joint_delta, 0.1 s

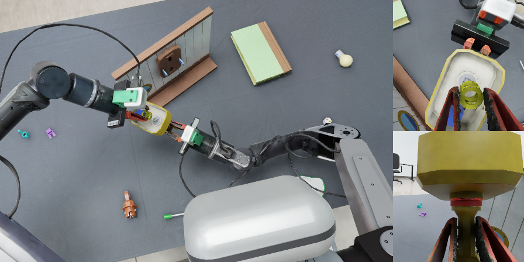R joints 0 157 -63 -140 -43 84, 418 90 206, 63 77 13, 75 -64 17, 14. L joints -46 138 -84 -38 68 61, 435 134 297, -22 -63 -74, -94 34 -1, 21. Camera 164 69 1029, 26 -7 -96, -25 -97 0

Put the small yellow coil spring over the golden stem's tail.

R500500500500500500486 L508495489491501514480
